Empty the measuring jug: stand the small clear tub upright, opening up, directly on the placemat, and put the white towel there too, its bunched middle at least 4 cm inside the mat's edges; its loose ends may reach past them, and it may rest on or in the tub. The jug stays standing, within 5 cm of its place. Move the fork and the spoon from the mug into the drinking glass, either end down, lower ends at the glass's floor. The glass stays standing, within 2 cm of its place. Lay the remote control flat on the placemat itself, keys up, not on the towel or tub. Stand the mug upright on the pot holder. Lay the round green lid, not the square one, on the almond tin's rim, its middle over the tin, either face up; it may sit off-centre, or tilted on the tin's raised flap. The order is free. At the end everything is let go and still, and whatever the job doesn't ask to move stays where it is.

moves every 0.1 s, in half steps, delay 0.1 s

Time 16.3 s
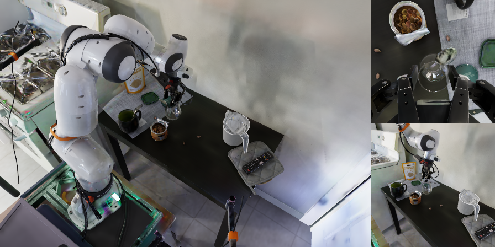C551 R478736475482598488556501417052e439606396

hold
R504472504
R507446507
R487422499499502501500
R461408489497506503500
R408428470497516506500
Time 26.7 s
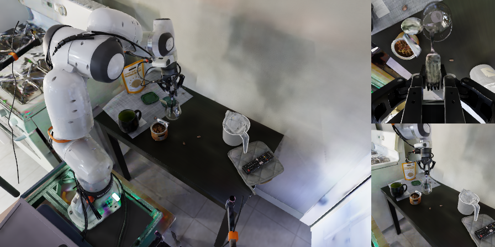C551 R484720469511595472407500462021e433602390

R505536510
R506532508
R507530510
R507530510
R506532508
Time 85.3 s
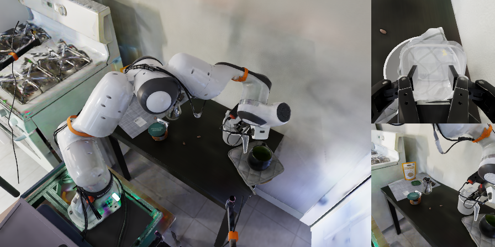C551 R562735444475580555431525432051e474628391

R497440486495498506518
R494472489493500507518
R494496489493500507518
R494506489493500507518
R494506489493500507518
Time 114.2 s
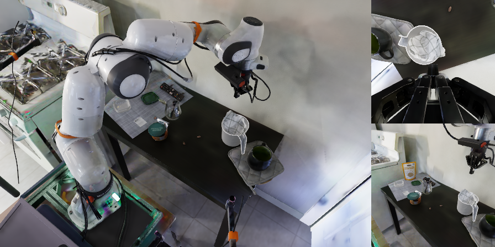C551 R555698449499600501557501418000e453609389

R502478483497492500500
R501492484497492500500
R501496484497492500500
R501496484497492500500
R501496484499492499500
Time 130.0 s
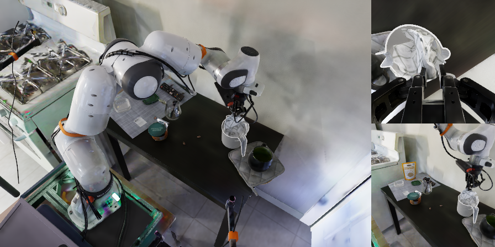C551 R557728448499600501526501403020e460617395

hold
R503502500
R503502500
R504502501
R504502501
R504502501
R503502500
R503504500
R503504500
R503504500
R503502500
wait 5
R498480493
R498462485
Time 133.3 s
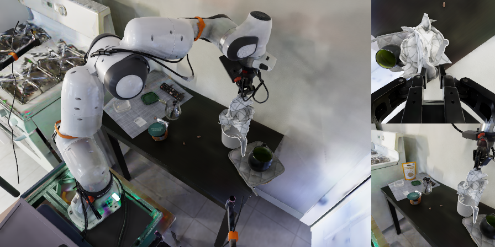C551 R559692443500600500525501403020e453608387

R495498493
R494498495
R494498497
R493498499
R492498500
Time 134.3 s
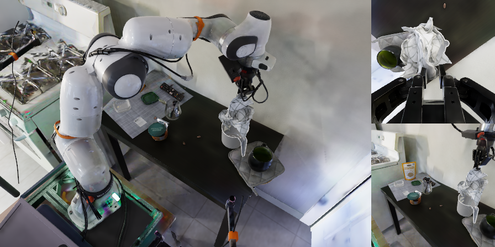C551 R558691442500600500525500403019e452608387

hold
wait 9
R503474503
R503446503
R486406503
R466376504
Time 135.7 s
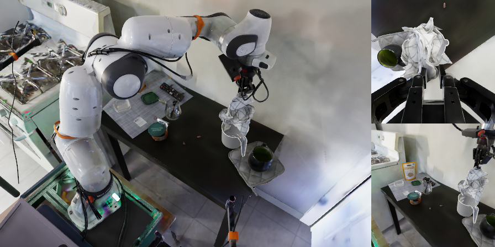C551 R558688442500600501526501403019e451607386

R416394512499514504490
R371426520497528503490
R337466524497538503490
R317494522496540502490
R308506517496540502490
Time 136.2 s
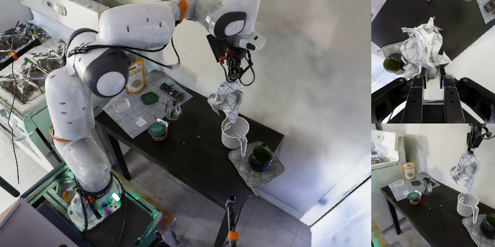C551 R542672447499600502516502401019e441601381

R309508513496540499490
R314510514497542497490
R318510518498542496490
R323512525500544494490
R326514530500544494490
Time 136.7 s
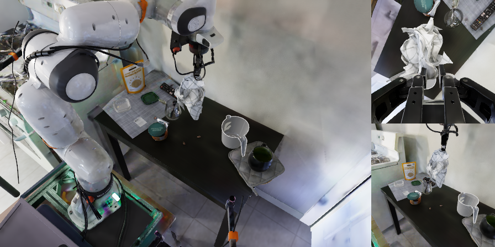C551 R507673453497600501493501400019e424595370

R330516537500540494490
R332518544498538496490
R337520554500538497490
R337522562501538499490
R342530569503540500490
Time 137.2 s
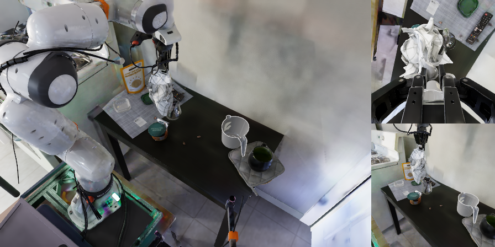C551 R474676462500600500473499404019e413594362

R346534573503542500490
R370558565501538501490
R391578560501534501490
R426604546500526503490
R448620539500518503490
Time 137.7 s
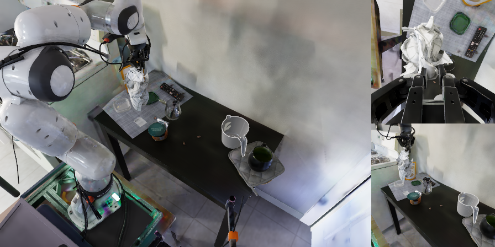C551 R448685474501600501456501410019e409594363

R472630531500514506490
R483634525500510506490
R492636520500508503490
R494636519500508503490
R497622519499508501490
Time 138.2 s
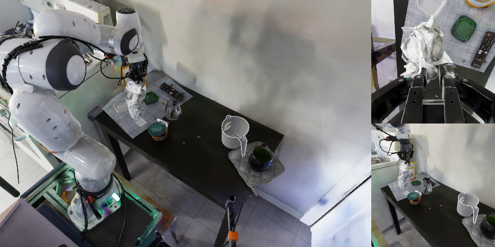C551 R444708477500600501453501412019e414595372

R498608520497506500490
R501592525499506499490
R501580531499506499490
R504576534500506500490
R504574537500506500490
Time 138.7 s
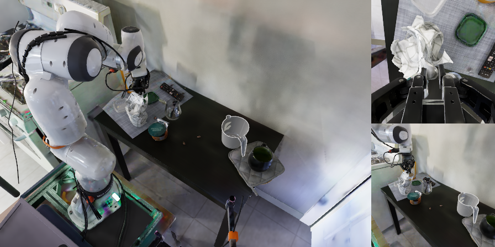C551 R444727479500600501452501412019e420597382

R504568537500506500490
R504568534497506500490
R506560529497506500490
R505554527499506501490
R505536524500508500490
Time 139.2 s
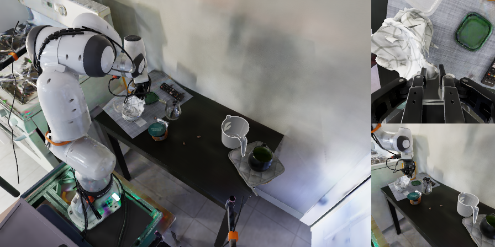C551 R444738482500600501453501412019e425600390

R505524518500508500490
R504514517500506500490
R504508517499506499490
R504506517499506499540
R504506517499506499540
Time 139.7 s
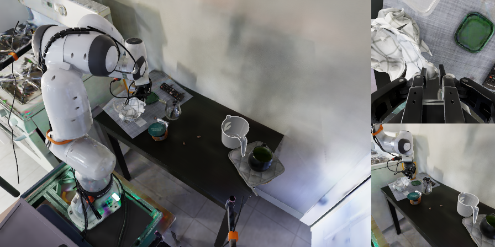C551 R445741483500600501452501412019e427601393

R502506513499506501540
R500506508499504501533
R499504504499502501524
R500500500499500501515
R500498497499500499505
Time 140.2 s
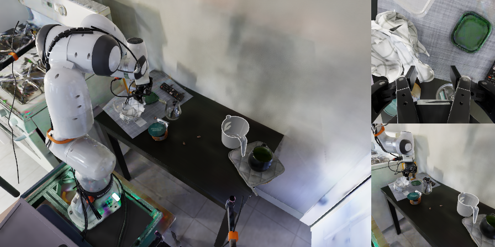C551 R445742485500600501450501414060e428602395

R500496494
R500496494
R497496494
R498496496
R498496496
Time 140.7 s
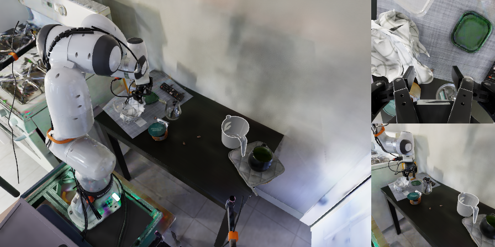C551 R445742485500600501450501414062e428602395

R499496499
R499496499
R499496499
R499496499
R500496497
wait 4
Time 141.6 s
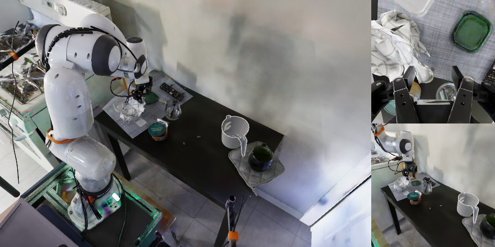C551 R445741485500600501450501414062e428602394

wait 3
R500478497
R500454500
R500416500
R499388501
R494370503
R493362505503498506500
R492384506502496507523
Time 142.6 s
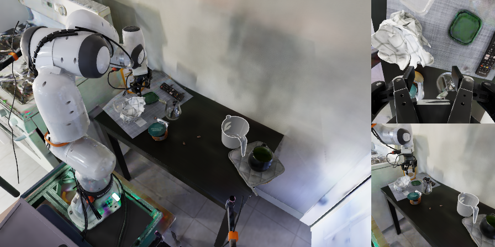C551 R446726484503600500448501415062e423598386

R492406506502494507523
R490446507502494507519
R491476510502494507510
R491494510500494508500
R489502512500494508500
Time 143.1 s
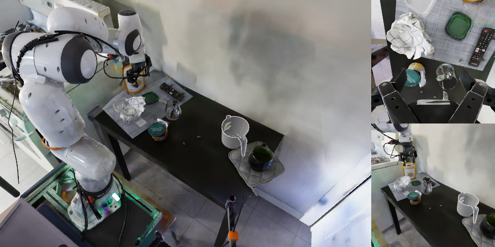C551 R446711483504600500448502415085e417596378

R491502513502494510500
R491502513502496510500
R493502513502496507500
R500502511
R503504508
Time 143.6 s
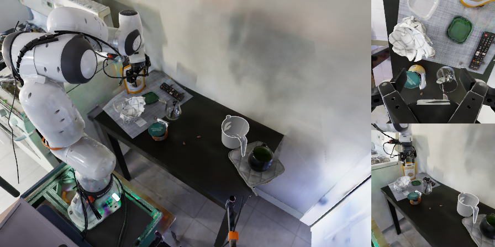C551 R445711483501600501450501414085e417596378

R503504506
R503502503
hold
hold
hold
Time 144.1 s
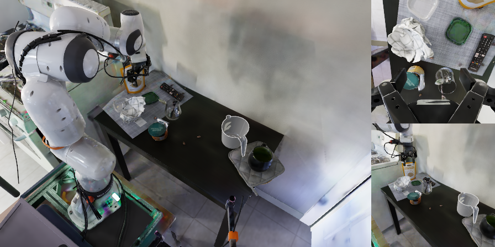C551 R445712485499600501450500413085e418596379

hold
hold
hold
hold
hold
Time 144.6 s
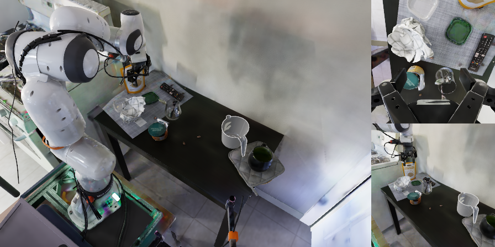C551 R445712485499600501450500413085e418596379

hold
hold
hold
hold
hold
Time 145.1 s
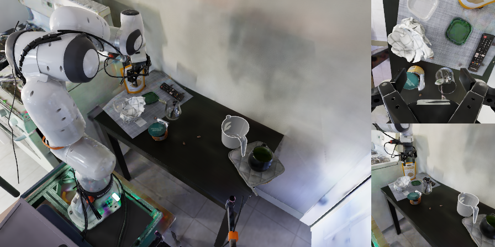C551 R445712485499600501450500413085e418596379

hold
hold
hold
hold
hold
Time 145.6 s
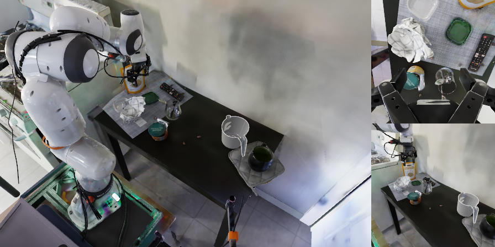C551 R445712485499600501450500413085e418596379

done
